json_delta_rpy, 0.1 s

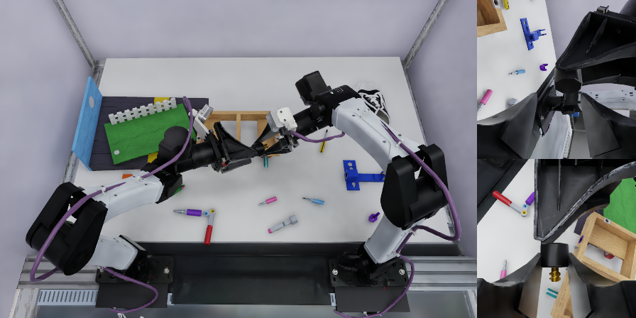R 265 -25 204, -29 89 -35, 89 39 26, 29. L 250 8 193, 42 -89 -17, -16 -25 95, 52. Camera -181 12 955, 48 2 -88, 1 -100 -2

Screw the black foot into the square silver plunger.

{"right": {"grip": 0.20}, "left": {"position": {"x": 1.1, "y": -2.7, "z": 0.0}}}
